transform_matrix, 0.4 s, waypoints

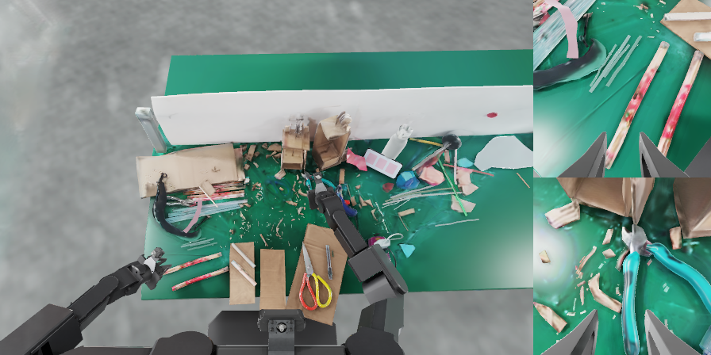R 594 -166 68, 63 21 -75, 31 -95 -1, 37. L 300 369 125, 46 -46 -76, -71 -71 0, 25. Camera 60 31 1271, 45 -1 -90, -1 -100 0
right matrix: 0.711 0.308 0.632 0.594 0.225 -0.951 0.211 -0.166 0.667 -0.008 -0.745 0.068; gripper: 0.037
left matrix: 0.539 -0.706 0.459 0.300 -0.540 -0.708 -0.455 0.369 0.646 -0.002 -0.763 0.125; gripper: 0.025

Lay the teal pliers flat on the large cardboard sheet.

right matrix: 0.714 0.301 0.632 0.598 0.225 -0.954 0.200 -0.172 0.663 -0.001 -0.749 0.060; gripper: 0.038
left matrix: 0.540 -0.707 0.457 0.300 -0.540 -0.707 -0.456 0.370 0.646 -0.001 -0.763 0.125; gripper: 0.026
